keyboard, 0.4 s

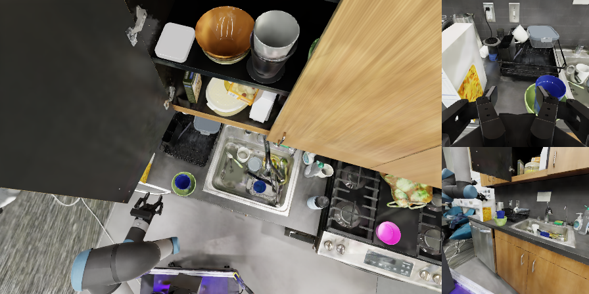R -355 1283 96, 18 51 84, 98 0 -21, 57. Camera 1686, -1 96 27, 100 1 0

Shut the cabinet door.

> a62 r71 w6 k3 e3 x21
